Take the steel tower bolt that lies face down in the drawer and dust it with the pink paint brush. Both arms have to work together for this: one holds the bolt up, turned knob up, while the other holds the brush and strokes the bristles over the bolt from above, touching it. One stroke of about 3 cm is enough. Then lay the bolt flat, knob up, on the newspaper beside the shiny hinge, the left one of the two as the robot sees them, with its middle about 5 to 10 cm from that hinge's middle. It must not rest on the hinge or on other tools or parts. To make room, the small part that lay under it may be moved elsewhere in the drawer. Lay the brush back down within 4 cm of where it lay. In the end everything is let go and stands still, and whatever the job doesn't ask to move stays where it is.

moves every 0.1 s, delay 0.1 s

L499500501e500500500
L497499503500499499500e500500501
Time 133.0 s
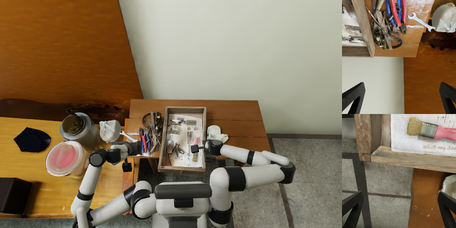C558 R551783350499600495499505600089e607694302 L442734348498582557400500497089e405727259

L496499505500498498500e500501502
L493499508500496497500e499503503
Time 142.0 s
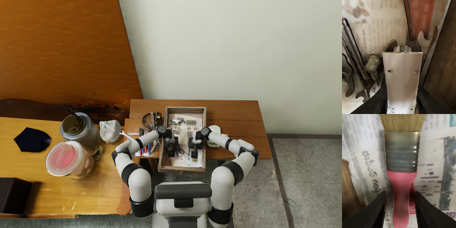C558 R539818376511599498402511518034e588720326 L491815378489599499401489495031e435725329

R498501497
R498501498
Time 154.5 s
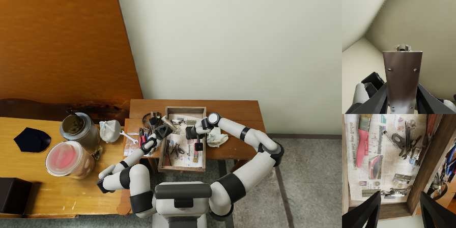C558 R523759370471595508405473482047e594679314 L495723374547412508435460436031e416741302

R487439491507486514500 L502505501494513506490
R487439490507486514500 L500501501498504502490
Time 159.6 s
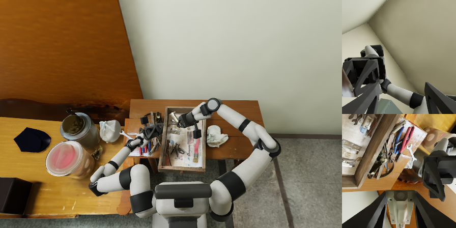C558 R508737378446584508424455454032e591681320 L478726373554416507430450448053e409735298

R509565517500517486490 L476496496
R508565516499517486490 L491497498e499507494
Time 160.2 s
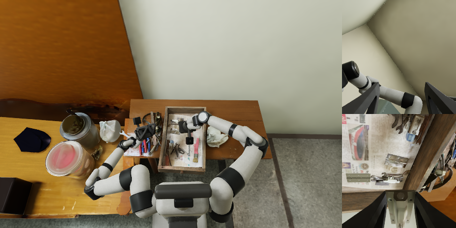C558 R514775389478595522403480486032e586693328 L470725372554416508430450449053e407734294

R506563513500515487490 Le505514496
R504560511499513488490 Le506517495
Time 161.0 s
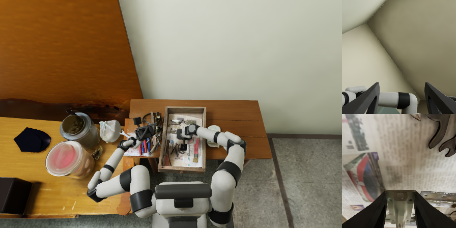C558 R517813395502597524400500510032e574715335 L470724372554416507430450449053e409739292

R497511501 L501502499
R497510501
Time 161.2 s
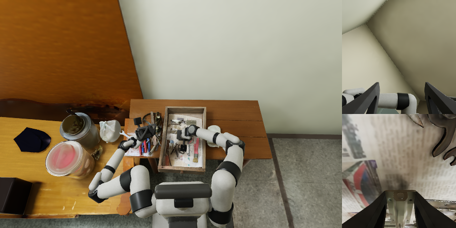C558 R517816395502597524400500510032e573717335 L470725372553416508429451449053e409741291

R498505501 Le505510498
R498501501 Le505510498
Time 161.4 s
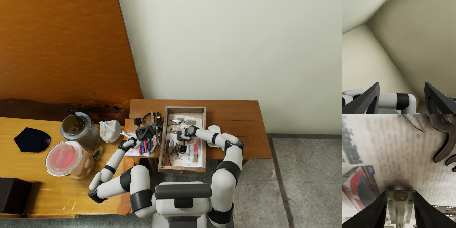C558 R517818395502597524400500509032e572718335 L470725372554416508429450450053e409741291

R498499502
R498499502
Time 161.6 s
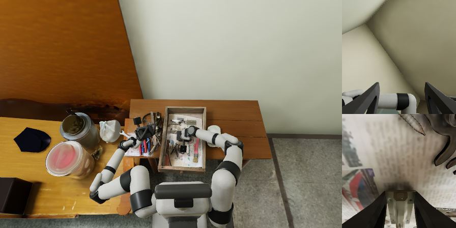C558 R517818395502597524400500510032e572719335 L470724372553416508430451449053e410743291

R498499502
R499499502
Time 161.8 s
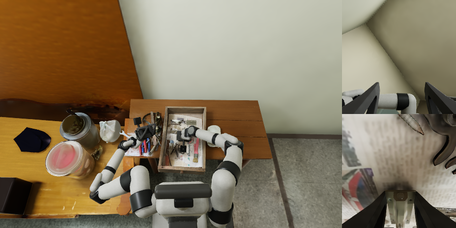C558 R517818395502597524400500509032e572719335 L470725372553416508429451449053e410743291

hold
hold
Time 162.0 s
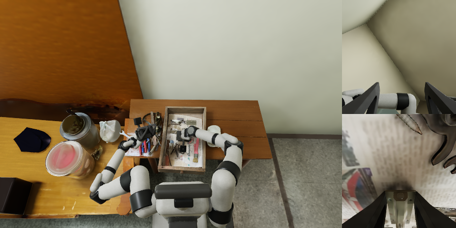C558 R517818395502597524400500509032e572719335 L470725372553416508429450450053e410743290

hold
hold
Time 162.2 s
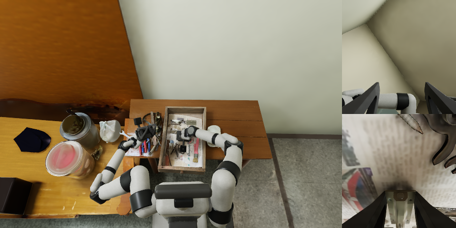C558 R517818395502597524400500509032e572719335 L470725372553416508429450450053e410743290

R500500500500500500515
R500499500500500500515
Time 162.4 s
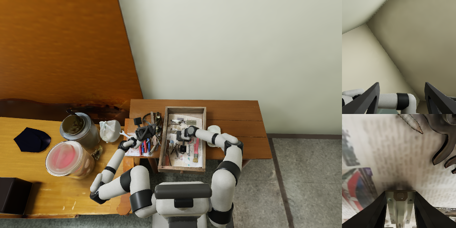C558 R517818395502597524400500509032e572719335 L470725372553416508429450450053e410743290

R500499500500500500514
R500500499500500500505
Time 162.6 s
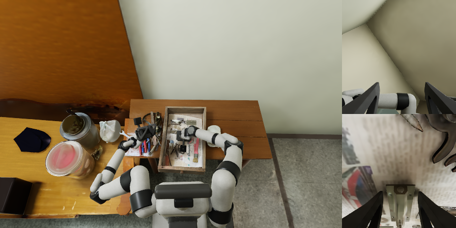C558 R517818395502597525400500509043e572719335 L470725372553416508429450450053e410743290

R500502498
hold
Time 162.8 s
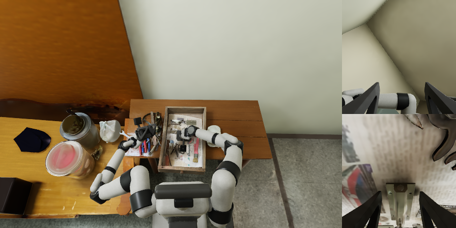C558 R517818395502597525400500509045e572719336 L470725372553416508429450450053e410743290

hold
R501494500
R501488500
R502479500
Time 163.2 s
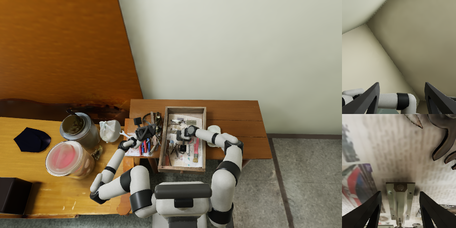C558 R517817396502597525400499509045e572718336 L470725372553416508429450450053e410743290

R504472499
R506461499
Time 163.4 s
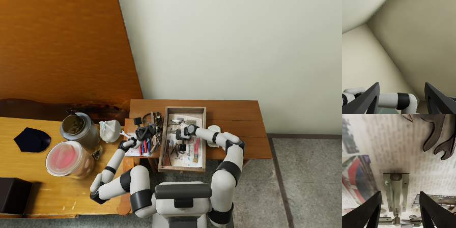C558 R515812396501597525400498509045e573715335 L470725372553416508429450450053e410743290

R507452498
R507446498
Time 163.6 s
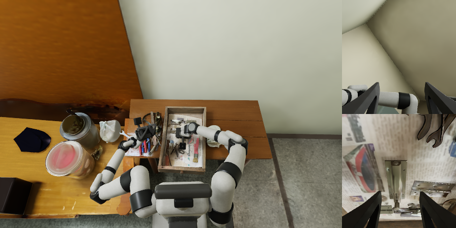C558 R515804395501597525400498509045e576711335 L470725372553416508429450450053e410743290

R507446498
R507469499
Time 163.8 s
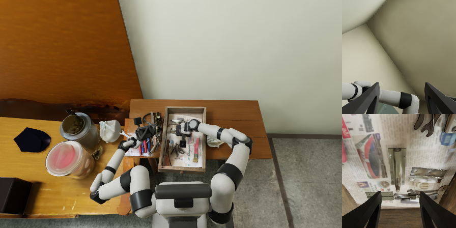C558 R516794394501597525400499509045e578704334 L470725372553416508429450450053e410743290

R506488501
R504501498
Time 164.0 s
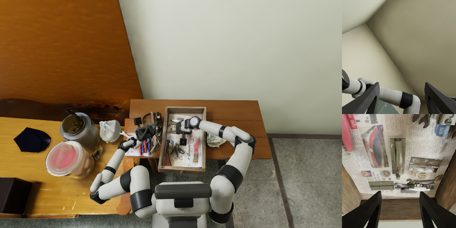C558 R516787395501596526400499509045e579700333 L470725372553416508429450450053e410743290

R505503497
R505503497
